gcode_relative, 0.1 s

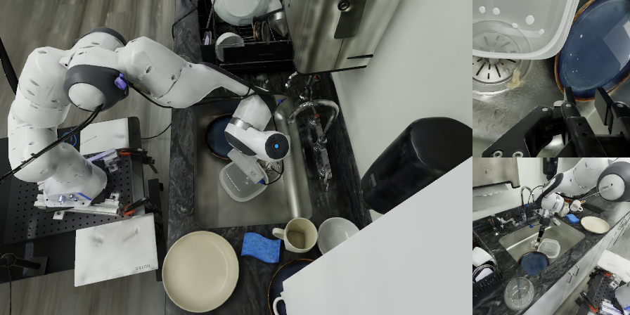R 621 10 -17, -5 51 -86, -56 69 45, 27. Camera 464 -521 974, 8 44 -89, 98 -20 -1

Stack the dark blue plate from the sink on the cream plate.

G91 G1 X0.9 Y1.0 Z-6.0 A0.1 B-0.1 C0.6 S28.0
